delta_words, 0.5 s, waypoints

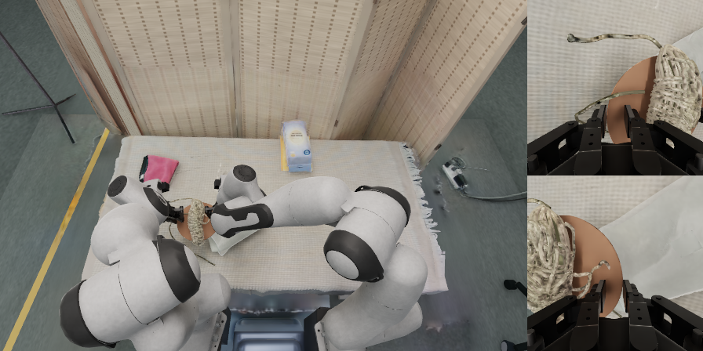R -143 1065 446, -33 94 -5, 94 33 9, 21. L -296 1062 442, 29 95 9, 95 -30 11, 22. Camera 1203, 2 86 52, 100 -3 0

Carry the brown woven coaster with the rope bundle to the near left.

R left 104 down 14 near 5 tipaway 1 ccw 4 close 1 L left 64 down 22 near 25 tipnear 3 ccw 2 tipright 2 open 1
